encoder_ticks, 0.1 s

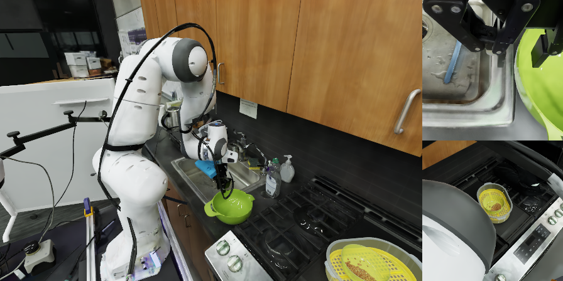R joints 22 21 1 -147 -19 166 37, 392 179 227, 1 -6 -100, 8 -100 6, 37. Camera -5 -503 912, 41 79 -46, 88 -48 -4
2298,2290,2055,376,1831,3941,2466,37

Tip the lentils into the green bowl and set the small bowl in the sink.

2213,2116,2092,306,1939,3842,2346,36
